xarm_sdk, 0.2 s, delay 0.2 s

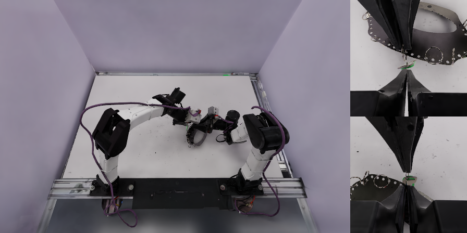R 296 -98 90, 16 99 -4, 99 -16 -1, 2. L 302 -54 93, -8 -67 -74, -95 27 -14, 3. Camera -110 11 854, 52 -1 -86, -1 -100 0
right.set_servo_cartesian([295.8, -97.8, 89.9, -162.7, -87.4, 63.6])
right.set_gripper_position(19)
left.set_servo_cartesian([302.1, -53.5, 93.0, -169.5, -41.3, -112.9])
left.set_gripper_position(30)

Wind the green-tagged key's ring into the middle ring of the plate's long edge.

right.set_servo_cartesian([295.6, -96.6, 89.0, -161.6, -87.3, 62.5])
right.set_gripper_position(0)
left.set_gripper_position(0)
